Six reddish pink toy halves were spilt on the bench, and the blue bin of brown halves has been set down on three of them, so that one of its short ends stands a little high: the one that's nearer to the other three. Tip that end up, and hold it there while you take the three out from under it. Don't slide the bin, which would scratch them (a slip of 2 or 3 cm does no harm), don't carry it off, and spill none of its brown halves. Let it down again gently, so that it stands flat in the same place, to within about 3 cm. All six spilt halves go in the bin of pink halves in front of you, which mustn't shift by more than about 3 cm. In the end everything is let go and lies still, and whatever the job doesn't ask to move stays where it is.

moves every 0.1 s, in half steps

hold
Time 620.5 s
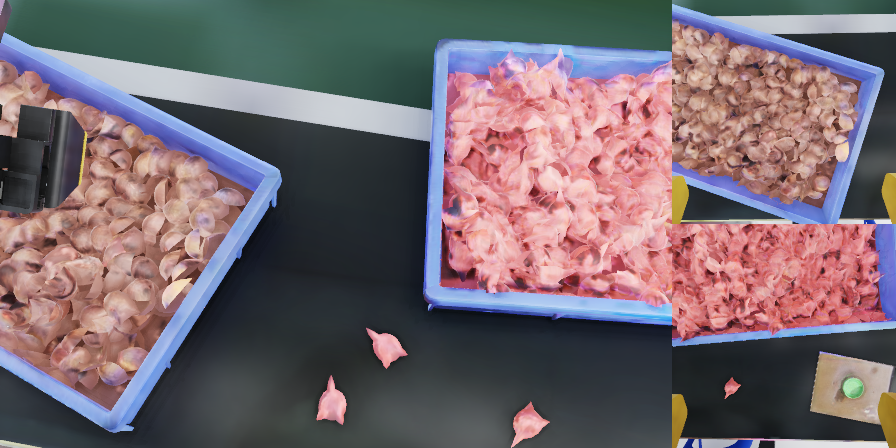C569 R578629297507589545599500486093 L444627318510589545598499480093

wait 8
R495508497500502500495 L506506499500502500460
R489516496500504500495 L512514496498502500460
R476534489500512500494 L527532492496506501469
R465540483502520500494 L541542490498510500488
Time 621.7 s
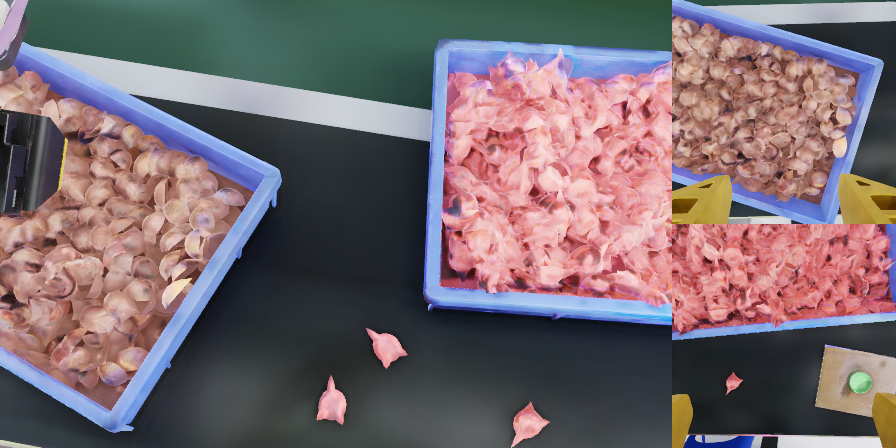C569 R575635296506591541599501484086 L447632317512591540597497477046

R459546480504530499494 L551546488498514500494
R463546481506538499494 L549542489500514502500
R465550485506544499494 L549540491502516502500
R468554487506550499494 L549544491500516502500
R470554486508554497494 L547546491500516502500
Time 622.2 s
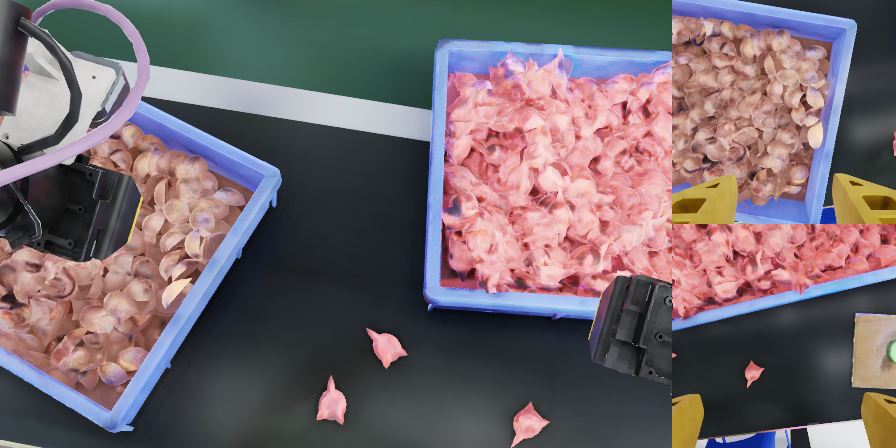C569 R564649290511593536595500469075 L458644314516594531593496464043

R470554486508556497494 L547546493500516502500
R471552484508558499494 L544550494500516500500
R473552484508558499494 L544552496500516500500
R473554484508558499494 L540556496502514500500
R471556482508556499494 L540558498502514500500
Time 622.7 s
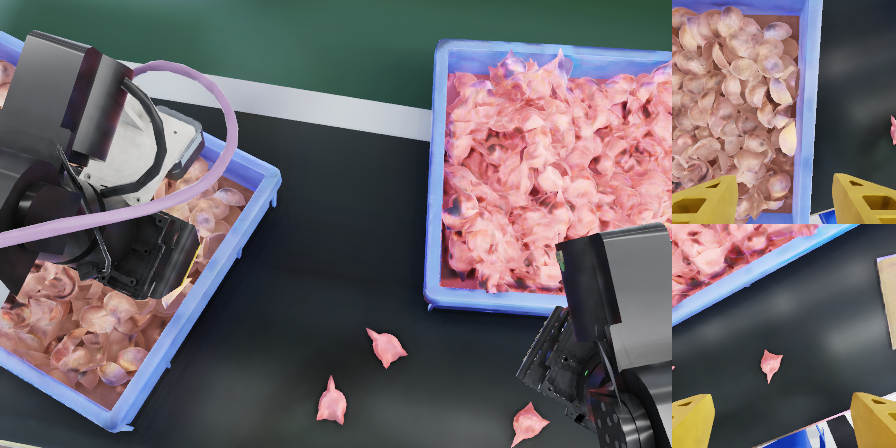C569 R555662286520594529584499446064 L466658310518596523588495452043

R471560484508554499494 L535562501504508497500
R471566484504552499494 L529562504506504497500
R476570487504546497494 L521556507506500497500
R480570489506540497494 L518544510508498497500
R491548493506528497494 L512522514510498497500
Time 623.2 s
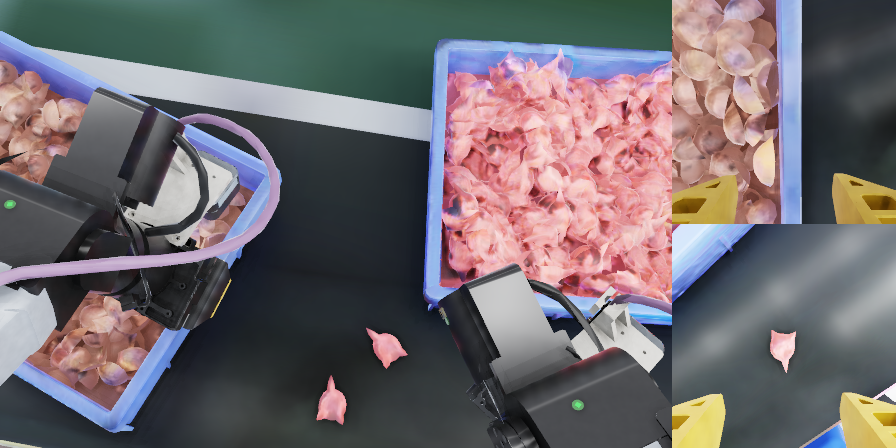C569 R547677281526594522570498428053 L470670309519596521586494449043

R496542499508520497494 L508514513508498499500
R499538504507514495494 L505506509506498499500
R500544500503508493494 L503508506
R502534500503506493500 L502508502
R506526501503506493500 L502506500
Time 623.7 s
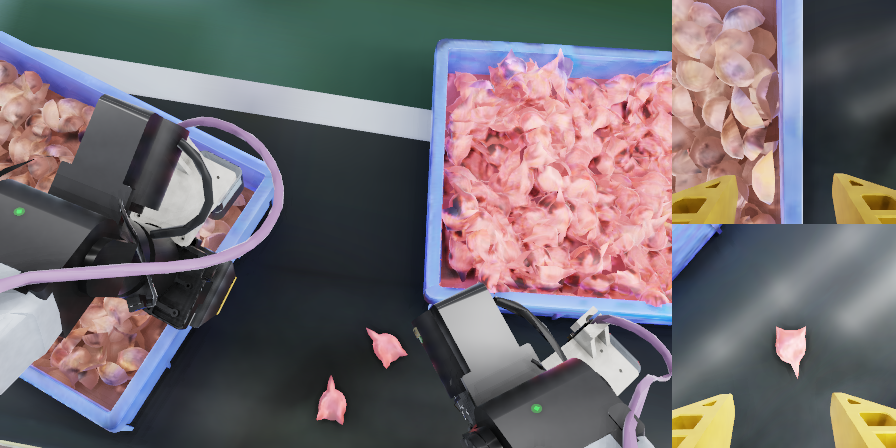C569 R545684282526594523565501424045 L471672310520595524586494449043

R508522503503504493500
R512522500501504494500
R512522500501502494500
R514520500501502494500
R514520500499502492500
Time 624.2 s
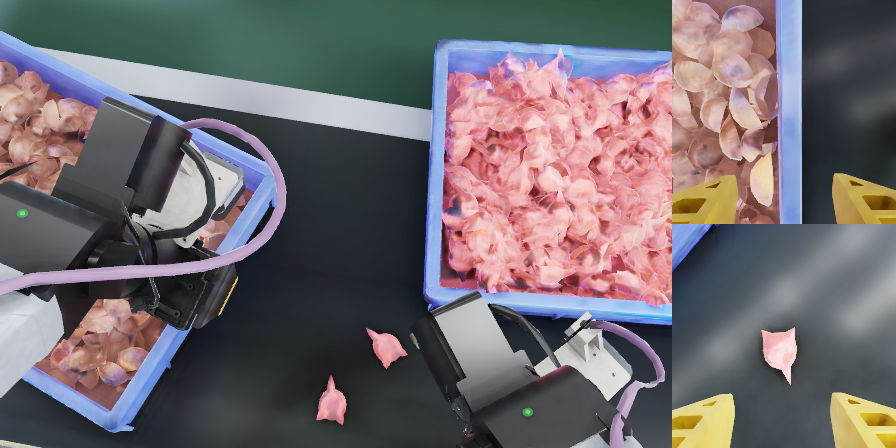C569 R545688282525594524565502424045 L471672310520595524586495449043

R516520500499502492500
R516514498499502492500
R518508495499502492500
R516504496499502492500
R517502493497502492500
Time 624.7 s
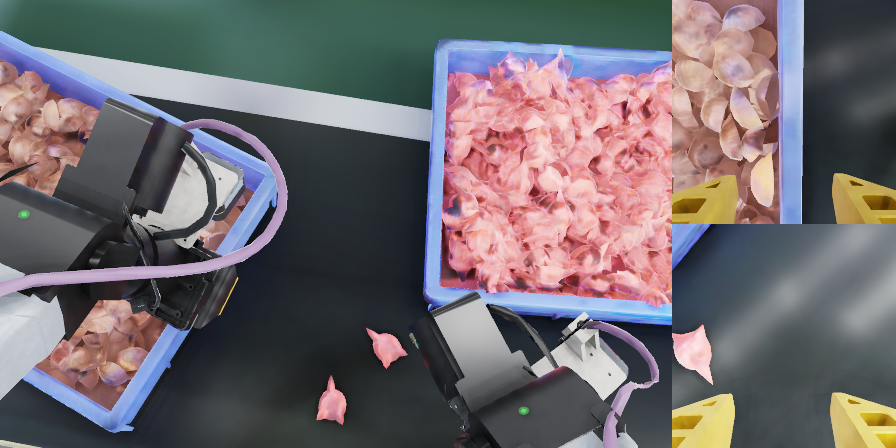C569 R545690283525594525565503424045 L471672310519595524586495450043

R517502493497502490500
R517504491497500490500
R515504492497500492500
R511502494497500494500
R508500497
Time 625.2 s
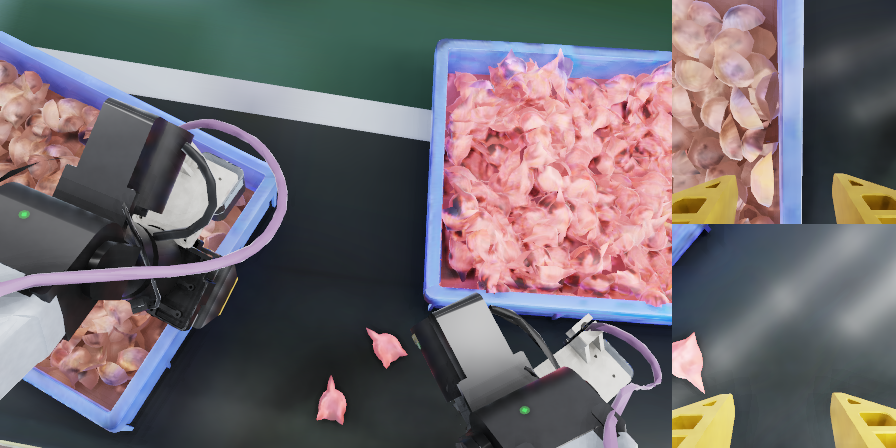C569 R546690283528593525564501423045 L471672310519595524586495450043

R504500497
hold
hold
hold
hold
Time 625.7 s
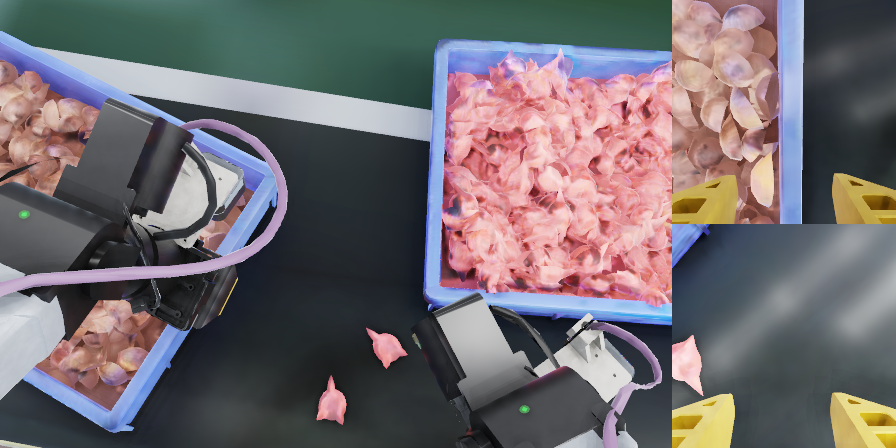C569 R547690283529593524564500423045 L471672310519595524586495450043

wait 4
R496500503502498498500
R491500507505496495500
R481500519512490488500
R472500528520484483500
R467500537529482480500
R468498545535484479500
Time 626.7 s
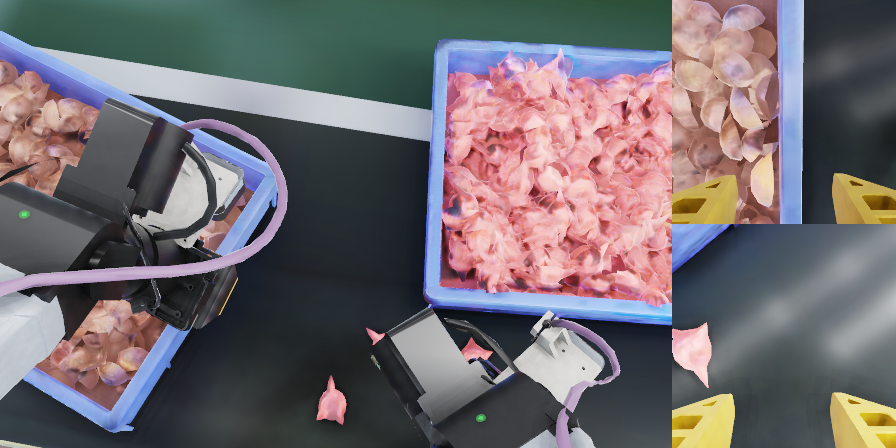C569 R543691284536588531573495431045 L471672310519595524586495450043

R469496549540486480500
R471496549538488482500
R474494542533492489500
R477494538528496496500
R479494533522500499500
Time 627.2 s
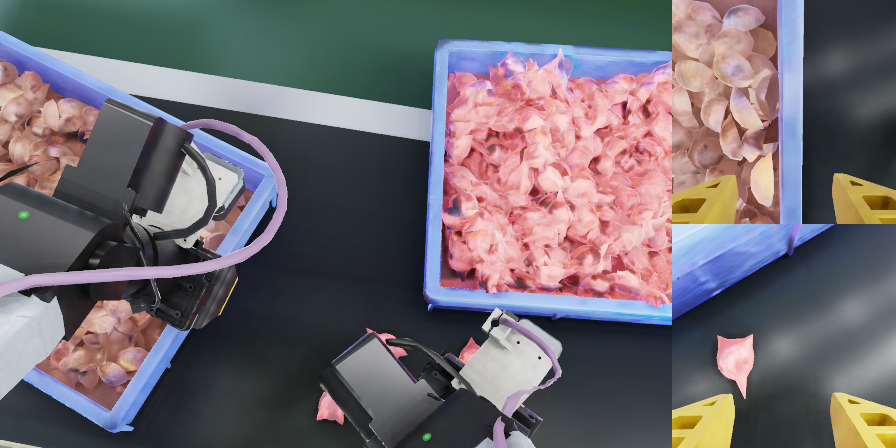C569 R539692290542578546578494438045 L471672310519595524586495450043

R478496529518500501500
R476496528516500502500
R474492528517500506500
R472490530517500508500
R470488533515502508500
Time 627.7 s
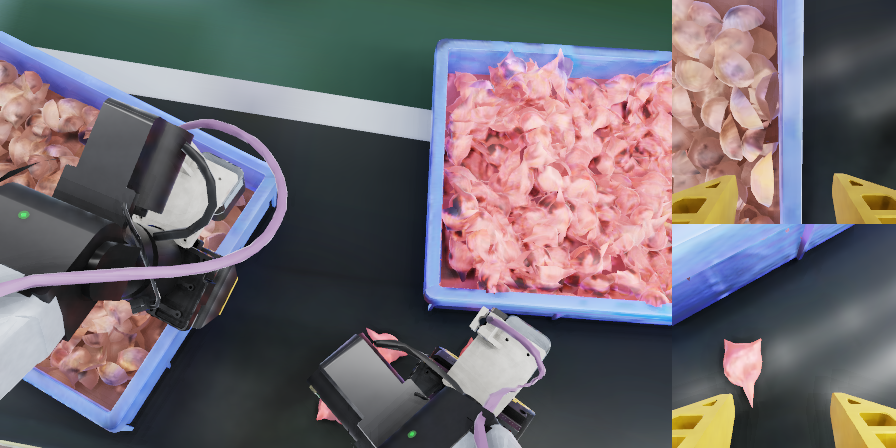C569 R539693291544576548579493439045 L471672310519595524586495450043

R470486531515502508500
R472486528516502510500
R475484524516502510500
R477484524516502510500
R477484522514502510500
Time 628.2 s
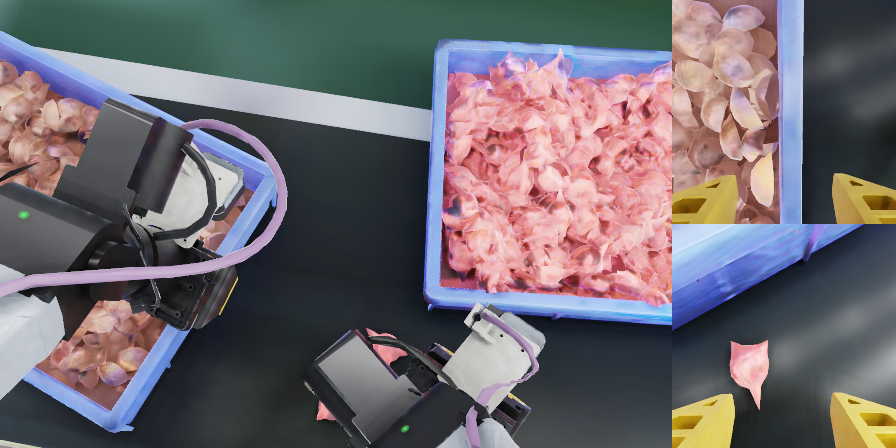C569 R538693292544576548579492439044 L471672310519595524586495450043

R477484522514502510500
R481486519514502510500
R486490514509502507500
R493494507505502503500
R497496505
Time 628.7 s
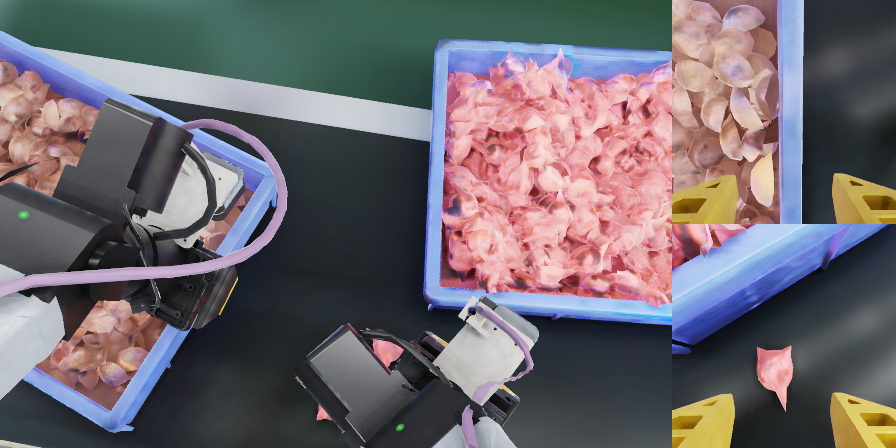C569 R535691294542575552579499438045 L471672310519595524586495450043

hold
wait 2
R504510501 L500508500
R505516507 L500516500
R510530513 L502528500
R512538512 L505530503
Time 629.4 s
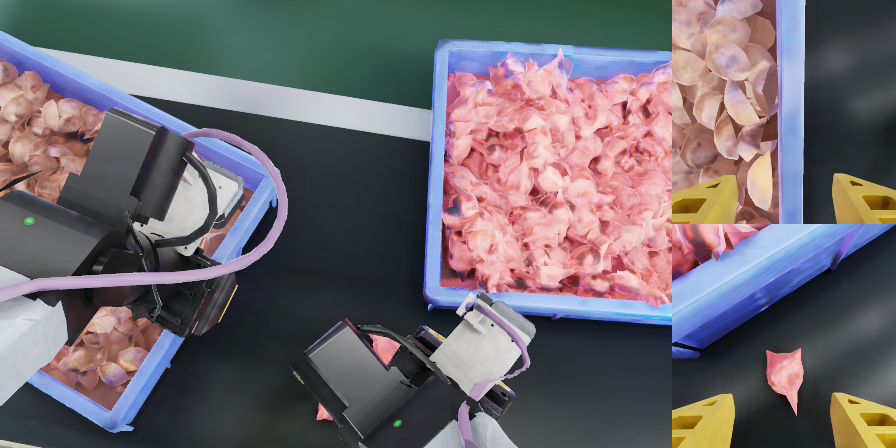C569 R534692296541574553578501438044 L471675309519596523586495450043

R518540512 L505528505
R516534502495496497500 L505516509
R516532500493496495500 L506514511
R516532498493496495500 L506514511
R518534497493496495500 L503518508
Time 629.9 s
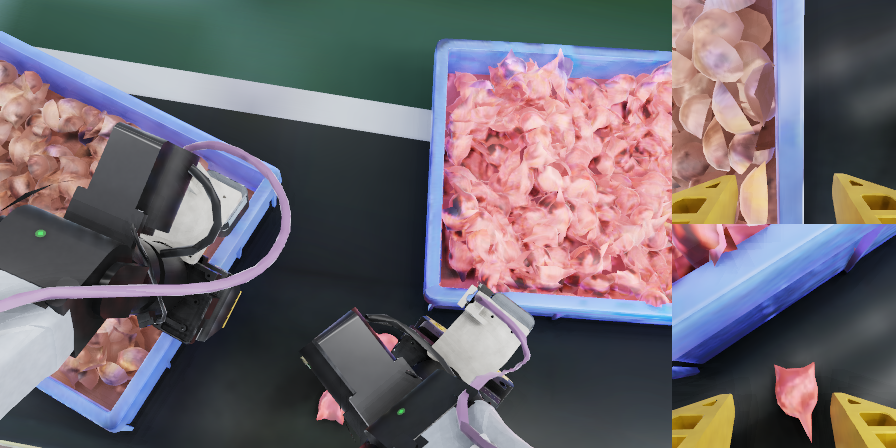C569 R535696299541574554578503437044 L471679309520595524586495449043

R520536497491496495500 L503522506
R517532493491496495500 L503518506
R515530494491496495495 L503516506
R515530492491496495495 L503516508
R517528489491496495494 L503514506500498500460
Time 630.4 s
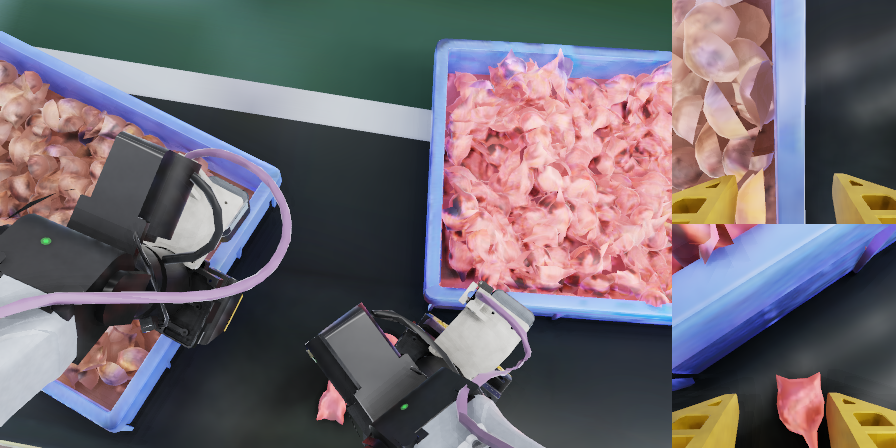C569 R536698301541573554578503437039 L472681309520595525586495449032

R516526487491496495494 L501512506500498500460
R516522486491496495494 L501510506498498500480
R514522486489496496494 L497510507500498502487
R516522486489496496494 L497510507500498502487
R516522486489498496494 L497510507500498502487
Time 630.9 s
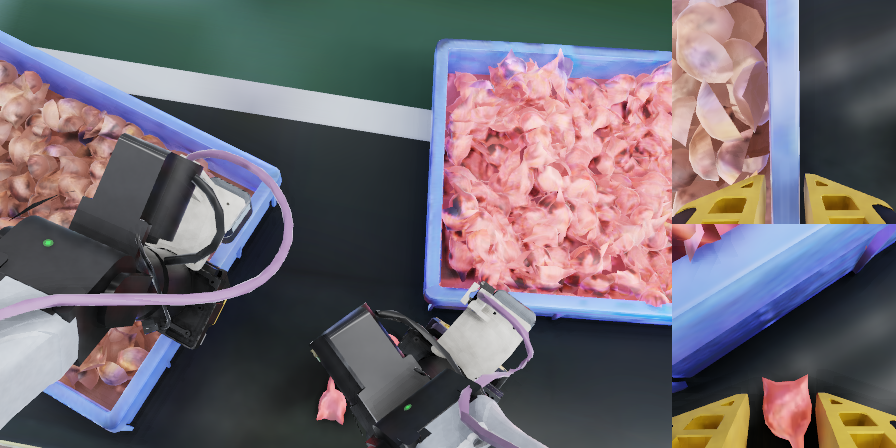C569 R537699301541573554578502438028 L472681309521595525586494449014

R512518486492498497494 L497510507
R503512492494498499494 L497510507
R503512490494498501494 L497510507
R501512492494498501494 L497510507
R501512492494500501495 L497510507
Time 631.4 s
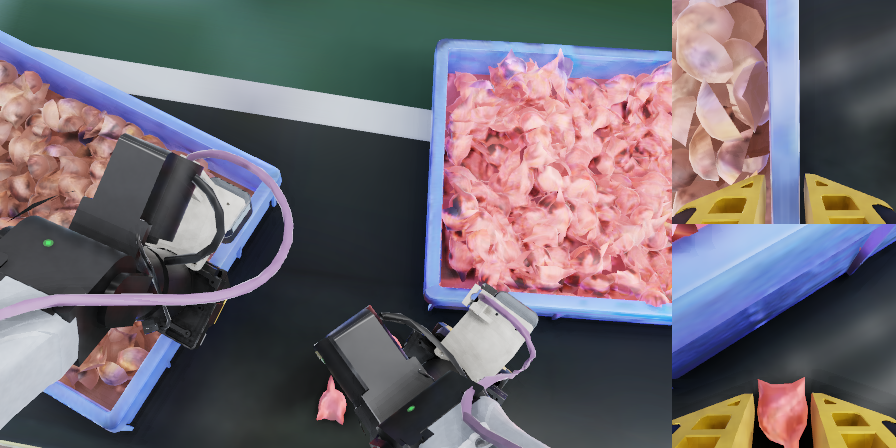C569 R538699301542573554579500439024 L472681309521595525586494449014

R501512490494500503507 L497510507
R501512490 L497510507
R501512490 L497510507
R501512490 L497510507
R501512490 L497510507
R501512492 L497510507
R501512490 L497510507
R501512490 L497510507
R501512490 L497510507
R498506486 L497508507
R493498481 L497506507
R486478472 L495498507498498500490
R479456467 L493492509498498498490
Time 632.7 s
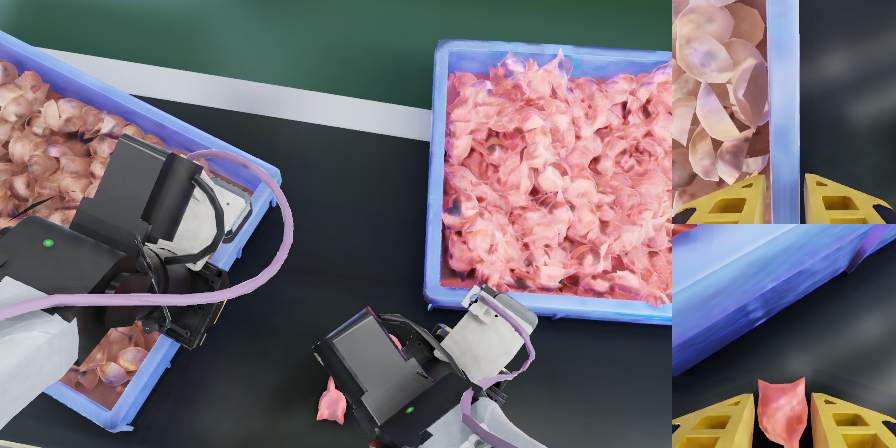C569 R537699299542573553579499439024 L472681309521595525586494449014

R477432465 L493480509495498495490
R479408479 L493468509495500493490
R487394494501506506500 L490456512492500489490
R495392497499504504500 L488444514492500487490
R504396501 L491434520494498485490
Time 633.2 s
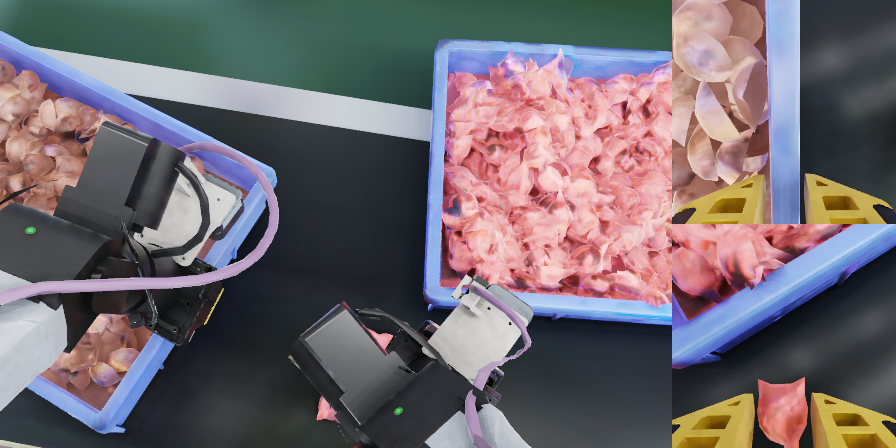C569 R533686298539575553580500440024 L471678308523595520585490448014

R511400504494502503500 L491430522496496484490
R517406518492502503500 L489432522496496484490
R520410529492500501500 L489430524495496482490
R523424543492496501500 L487430524495496482490
R522438551492494501500 L489430522495498482490
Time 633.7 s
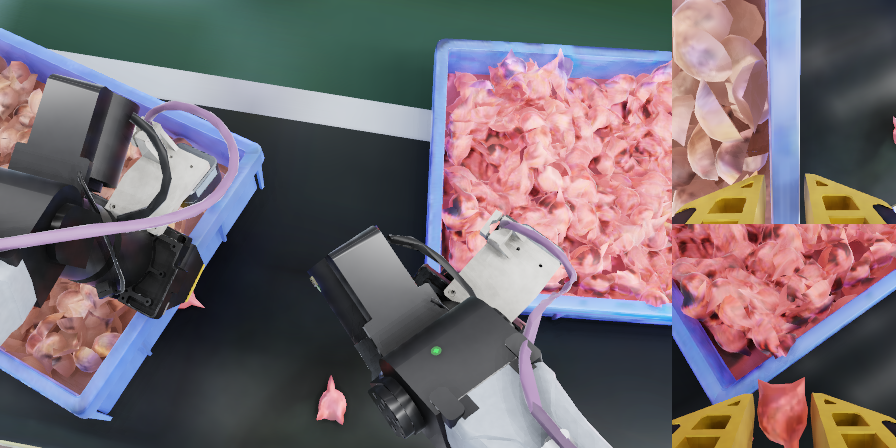C569 R536672305539577550578502437024 L468671311529594517585483450014

R523460559490492501500 L490428518495498482490
R518476566490492501500 L494426515495498481490
R515490573490490503500 L494424513495498479490
R509494577495490505500 L494424513495498479490
R506502580499490506500 L492424511495500479490
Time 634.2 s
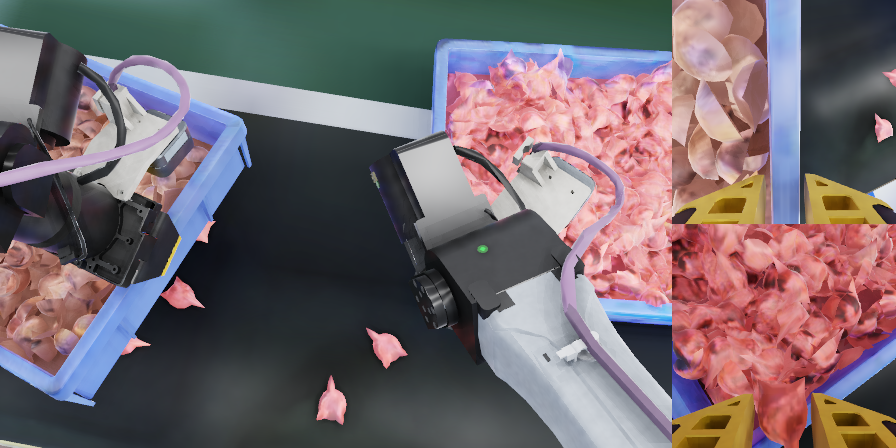C569 R543673317539582542578495438024 L465663313535593513584475451014

R502510583503492508500 L492426511495500479490
R496516571507492509500 L492426511495500479490
R493520564509494509500 L493426509495500479490
R487508550513494508500 L493428509495500477490
R488502540513496506500 L491426509497500476490
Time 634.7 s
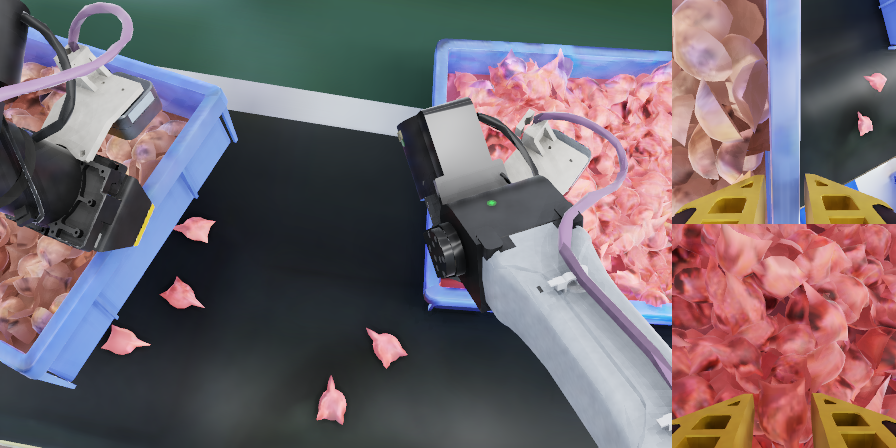C569 R545680325536583542580495440024 L461655316541591510582468453014

R488494528511496504515 L491428507497500476490
R493492519508498503515 L493430507497500476490
R492484511507498503510 L499436504497500478490
R491476505 L500442502497500478490
R483456494505498503500 L504450499499500480490
